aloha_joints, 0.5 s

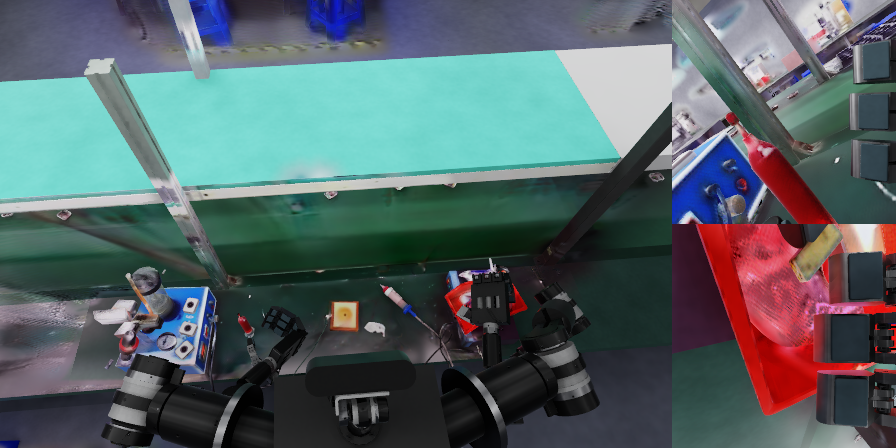R joints -73 38 -14 -125 -80 127 63, 325 -484 124, 2 -52 -86, -62 66 -42, 13, tips -108 -72 125, -94 -92 117, -67 -105 118, -44 -123 113. L joints 85 55 -5 -121 38 76 26, 293 270 89, 63 78 -1, 78 -63 0, 56, tips -111 61 134, -117 124 136, -93 143 134, -69 162 127. Camera -154 39 1380, 55 -3 -84, -8 -100 -1
[1.478, 0.967, -0.093, -2.118, 0.666, 1.320, 0.449, 0.49, -0.111, 0.061, 0.134, -0.117, 0.124, 0.136, -0.093, 0.143, 0.134, -0.069, 0.162, 0.127, -1.279, 0.662, -0.250, -2.184, -1.401, 2.223, 1.100, 0.11, -0.108, -0.072, 0.125, -0.094, -0.092, 0.117, -0.067, -0.105, 0.118, -0.044, -0.123, 0.113]

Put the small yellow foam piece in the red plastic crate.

[1.478, 0.967, -0.093, -2.118, 0.666, 1.320, 0.449, 0.48, -0.111, 0.062, 0.133, -0.117, 0.124, 0.136, -0.093, 0.143, 0.134, -0.069, 0.162, 0.127, -1.287, 0.659, -0.250, -2.172, -1.398, 2.220, 1.114, 0.24, -0.108, -0.069, 0.128, -0.101, -0.101, 0.126, -0.076, -0.119, 0.127, -0.053, -0.137, 0.120]
